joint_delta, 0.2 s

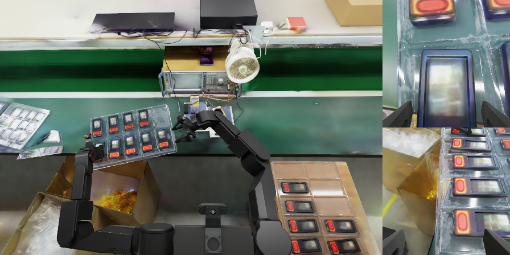R joints -82 1 65 -50 -89 58 54, 489 164 895, -23 85 -48, 97 26 0, 70. L joints 22 -72 -7 84 71 4 -63, 459 585 788, 65 9 -76, 14 -99 1, 62. Camera -123 48 1860, 56 3 -83, 2 -100 -3

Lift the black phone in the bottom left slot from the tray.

L487500500505501504503501
